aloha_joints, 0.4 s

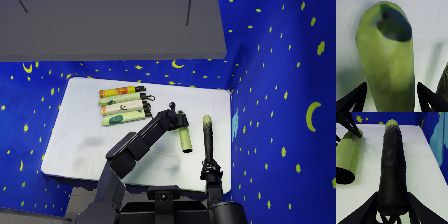R joints 26 5 -2 -115 -5 -3 20, 315 -235 55, 93 -4 -37, -4 -100 0, 40. L joints 50 3 -58 51 85 33 -56, 520 -109 34, 4 -55 -83, 1 -83 55, 69. Camera -7 2 1287, 44 -3 -90, -3 -100 1
[0.879, 0.050, -1.021, 0.896, 1.477, 0.583, -0.976, 0.69, 0.457, 0.085, -0.030, -2.001, -0.090, -0.049, 0.346, 0.40]

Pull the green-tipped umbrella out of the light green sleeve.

[0.882, 0.049, -1.027, 0.896, 1.484, 0.584, -0.972, 0.70, 0.265, 0.071, -0.008, -1.867, -0.060, -0.063, 0.421, 0.00]
